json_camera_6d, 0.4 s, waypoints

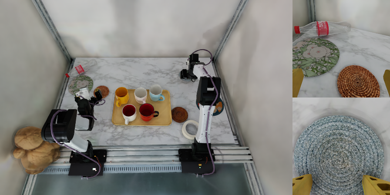R 302 -153 1185, 1 11 99, 100 2 -1, 58. L -357 -36 998, -21 -74 64, 97 -26 1, 93. Camera 951, 0 -52 -85
{"right": {"position": [0.302, -0.153, 1.185], "rotation": [0.025, -0.994, 0.107, 1.000, 0.025, -0.008], "gripper": 0.058}, "left": {"position": [-0.357, -0.036, 0.998], "rotation": [-0.157, -0.622, -0.767, 0.966, -0.259, 0.013], "gripper": 0.093}}

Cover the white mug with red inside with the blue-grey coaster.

{"right": {"position": [0.257, -0.148, 1.185], "rotation": [-0.044, -0.991, 0.126, 0.999, -0.040, 0.032], "gripper": 0.057}, "left": {"position": [-0.300, -0.085, 1.036], "rotation": [-0.310, -0.786, -0.535, 0.950, -0.278, -0.144], "gripper": 0.062}}
